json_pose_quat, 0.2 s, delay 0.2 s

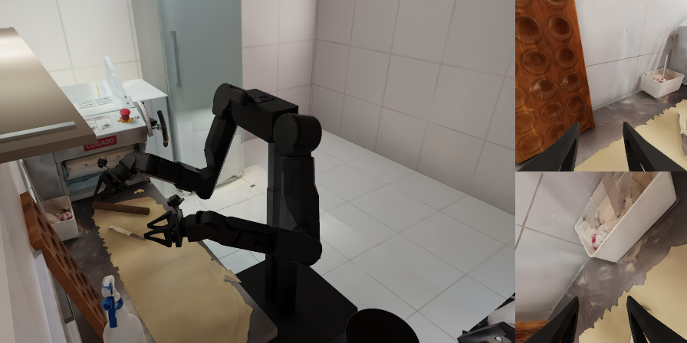R 549 -253 139, 82 0 -57, -47 -57 -68, 49. L 502 157 216, 85 -52 -9, -53 -85 0, 44. Camera 733 1026 867, -50 -72 -48, -82 57 0
{"right": {"position": [0.549, -0.253, 0.139], "rotation": [0.216, -0.784, 0.412, -0.411], "gripper": 0.049}, "left": {"position": [0.502, 0.157, 0.216], "rotation": [0.184, 0.708, -0.202, 0.651], "gripper": 0.044}}

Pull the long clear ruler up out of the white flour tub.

{"right": {"position": [0.601, -0.319, 0.161], "rotation": [0.135, -0.771, 0.349, -0.516], "gripper": 0.050}, "left": {"position": [0.502, 0.158, 0.216], "gripper": 0.043}}
